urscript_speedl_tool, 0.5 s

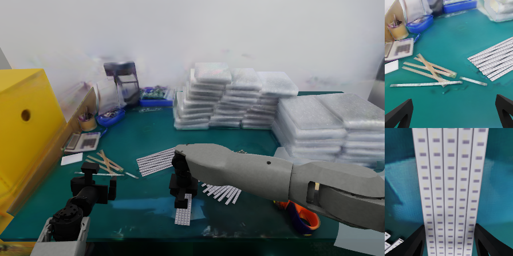R -28 648 454, 1 100 0, -100 1 8, 53. L -320 535 446, -6 32 95, 99 15 1, 89. Base. Camera 692, 0 58 82, 100 0 0

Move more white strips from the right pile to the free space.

speedl(in_tool([0.015, 0.026, 0.038, -0.01, 0.01, -0.09]), a=5) # right
rq_move(121) # right
speedl(in_tool([0.000, 0.000, 0.000, 0.00, 0.00, 0.00]), a=5) # left
rq_move(3) # left
set_base([0.000, 0.000, 0.000])
